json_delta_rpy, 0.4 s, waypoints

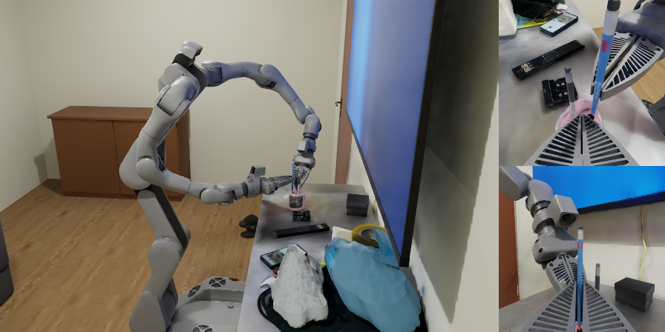R 440 42 146, 80 60 -1, 60 -80 0, 6. L 472 64 95, -19 -64 -74, -96 29 0, 0. Base. Camera 460 -1829 887, -10 93 -34, 99 11 0

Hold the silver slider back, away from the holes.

{"right": {"position": {"x": 0.6, "y": 0.1, "z": -1.3}, "rotation": {"roll": 0.1, "pitch": -0.1, "yaw": 0.0}, "grip": 0.00}, "left": {"position": {"x": 1.3, "y": 2.9, "z": -2.0}, "rotation": {"roll": 0.2, "pitch": 0.1, "yaw": 0.5}}}
